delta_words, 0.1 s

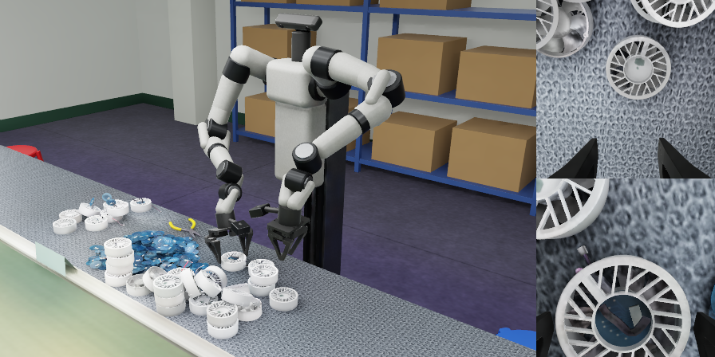R -106 795 1501, 17 94 -29, -85 -1 -53, 86. L 45 666 1272, -7 100 4, 57 1 82, 36. Base. Camera 824, 0 34 94, 100 0 0

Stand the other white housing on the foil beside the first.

R right 2 down 6 near 1 tipaway 0 open 1 L right 0 tipaway 0 close 1 B500500500
